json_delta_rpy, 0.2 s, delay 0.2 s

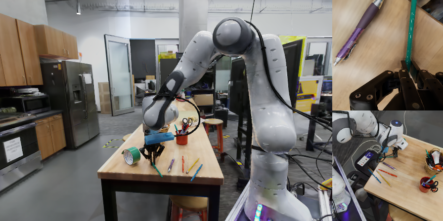R 490 74 13, 0 1 -100, 45 89 0, 10. Camera -63 636 440, 62 -76 -19, -78 -63 -1

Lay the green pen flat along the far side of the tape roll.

{"arm": {"position": {"x": 0.0, "y": -0.6, "z": 21.3}, "rotation": {"roll": -0.1, "pitch": 0.2, "yaw": -1.4}, "grip": 0.01}}
